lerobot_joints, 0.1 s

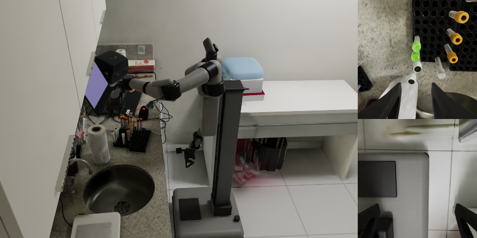R joints 42 9 4 -69 -6 9 -3, 135 -187 -426, 30 0 -95, 0 -100 0, 89. L joints -79 31 -70 -88 -3 37 -77, 561 84 177, 7 3 -100, -98 20 -6, 35. Torso joints 704. Base. Camera 318 1657 1224, -6 -82 -56, -100 7 0
{"right_j1.pos": 41.5, "right_j2.pos": 8.9, "right_j3.pos": 3.8, "right_j4.pos": -69.3, "right_j5.pos": -6.4, "right_j6.pos": 9.2, "right_j7.pos": -2.8, "right_grip.pos": 99, "left_j1.pos": -79.1, "left_j2.pos": 30.7, "left_j3.pos": -70.1, "left_j4.pos": -88.5, "left_j5.pos": -3.2, "left_j6.pos": 36.9, "left_j7.pos": -77.2, "left_grip.pos": 39, "t1.pos": 704.5, "forward.pos": 0.0, "left.pos": 0.0, "turn_left.pos": 0.0}

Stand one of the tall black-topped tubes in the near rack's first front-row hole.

{"right_j1.pos": 41.5, "right_j2.pos": 8.9, "right_j3.pos": 3.8, "right_j4.pos": -69.3, "right_j5.pos": -6.4, "right_j6.pos": 9.2, "right_j7.pos": -2.8, "right_grip.pos": 99, "left_j1.pos": -77.0, "left_j2.pos": 28.5, "left_j3.pos": -69.8, "left_j4.pos": -82.6, "left_j5.pos": -5.6, "left_j6.pos": 33.4, "left_j7.pos": -78.2, "left_grip.pos": 40, "t1.pos": 704.5, "forward.pos": 0.0, "left.pos": 0.0, "turn_left.pos": 0.0}
